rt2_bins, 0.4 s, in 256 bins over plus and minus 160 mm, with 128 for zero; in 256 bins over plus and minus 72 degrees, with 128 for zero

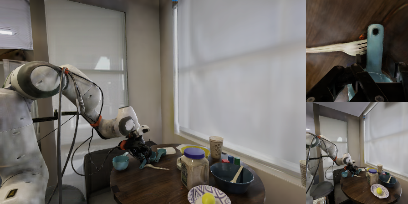R 487 230 24, 33 -1 -94, -54 82 -19, 46. Camera 165 -555 427, 44 90 -7, 90 -44 -2

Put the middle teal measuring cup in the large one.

0 128 128 128 128 128 128 121
